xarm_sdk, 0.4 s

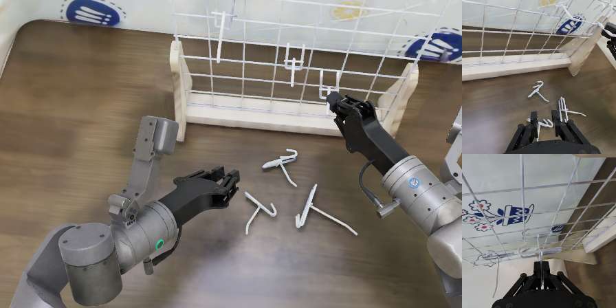R 550 -64 219, 78 60 -17, -14 -10 -99, 3. L 456 76 141, 70 -53 -48, -32 -83 45, 20. Camera 131 36 905, 42 4 -90, 10 -100 0
right.set_servo_cartesian([549.8, -63.9, 218.5, -99.5, 0.4, -52.4])
right.set_gripper_position(29)
left.set_servo_cartesian([455.9, 76.1, 140.8, 137.1, -48.9, 13.9])
left.set_gripper_position(239)

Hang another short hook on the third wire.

right.set_servo_cartesian([553.8, -60.0, 228.0, -97.3, 6.2, -52.7])
right.set_gripper_position(0)
left.set_servo_cartesian([421.4, 52.2, 80.5, 171.1, -56.3, -19.9])
left.set_gripper_position(253)
